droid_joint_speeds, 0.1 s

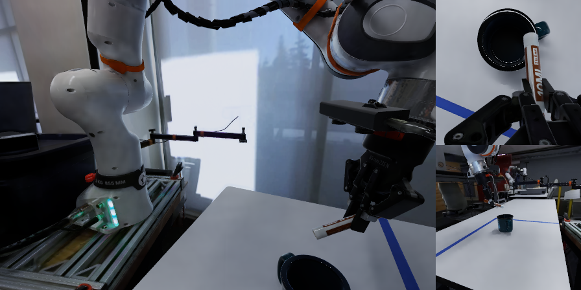R joints -9 17 -5 -113 -6 116 -19, 517 -153 183, -27 -5 -96, -14 99 -1, 17. Camera 348 -484 400, -16 95 -28, 99 16 -1

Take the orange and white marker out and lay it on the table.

[0.29, 0.47, 0.11, 0.46, -0.65, -0.29, -0.52, 1.00]
